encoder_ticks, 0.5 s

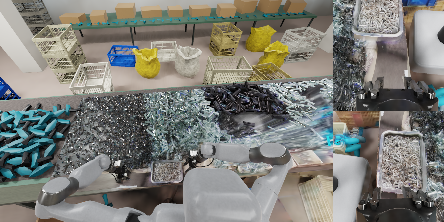R joints 45 54 -104 103 58 -17 -33, 400 -30 131, -7 42 -90, 98 18 1, 45. L joints 115 16 -44 -93 -38 -7 46, 352 380 78, 4 -42 -91, -99 -10 0, 41. Camera -48 77 1264, 67 3 -74, 4 -100 -1
2565,2664,860,3216,2707,1854,1674,45,3361,2233,1552,986,1611,1969,2569,41

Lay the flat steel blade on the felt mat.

done
